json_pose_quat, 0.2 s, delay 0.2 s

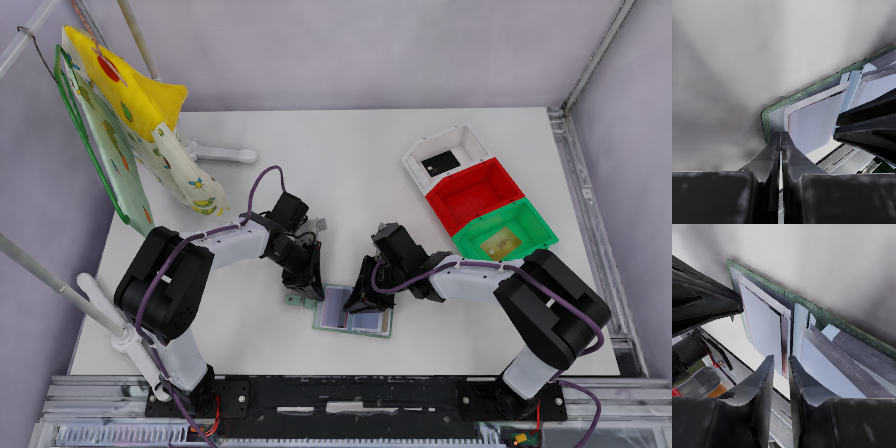R 185 4 24, 8 67 -74, -11 -73 -67, 12. L 216 70 15, -9 -54 -84, -13 -83 54, 0. Camera -134 2 972, 48 3 -88, 1 -100 -3
{"right": {"position": [0.185, 0.004, 0.024], "rotation": [0.358, -0.931, 0.064, -0.016], "gripper": 0.012}, "left": {"position": [0.216, 0.070, 0.015], "rotation": [0.283, 0.956, -0.074, -0.027], "gripper": 0.000}}

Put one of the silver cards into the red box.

{"right": {"position": [0.188, 0.007, 0.035], "rotation": [0.487, -0.871, 0.056, -0.033], "gripper": 0.013}}
